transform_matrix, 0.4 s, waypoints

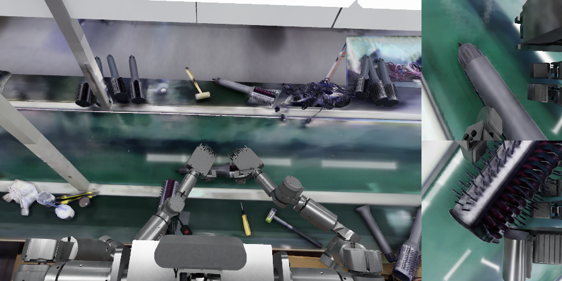R 494 -166 40, -1 -9 -100, -100 -6 2, 84, tips -59 -42 149, -87 -146 147, -51 -145 140, -6 -90 63. L 500 23 52, -2 16 -99, 100 1 -2, 53, tips -57 80 130, -66 138 125, -44 166 129, -11 105 33. Camera -14 -9 1227, 48 -1 -87, 3 -100 2
right matrix: 0.065 -0.998 -0.014 0.494 -0.994 -0.064 -0.086 -0.166 0.085 0.020 -0.996 0.040; gripper: 0.084; thumb: -0.059 -0.042 0.149; index: -0.087 -0.146 0.147; middle: -0.051 -0.145 0.140; ring: -0.006 -0.090 0.063
left matrix: -0.007 1.000 -0.024 0.500 0.986 0.011 0.164 0.023 0.164 -0.022 -0.986 0.052; gripper: 0.053; thumb: -0.057 0.080 0.130; index: -0.066 0.138 0.125; middle: -0.044 0.166 0.129; ring: -0.011 0.105 0.033

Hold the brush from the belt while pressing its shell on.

right matrix: 0.065 -0.998 -0.014 0.494 -0.994 -0.063 -0.086 -0.166 0.085 0.020 -0.996 0.040; gripper: 0.050; index: -0.087 -0.147 0.147
left matrix: -0.007 0.999 -0.031 0.499 0.986 0.012 0.169 0.020 0.169 -0.030 -0.985 0.053; index: -0.065 0.137 0.125; middle: -0.044 0.165 0.129
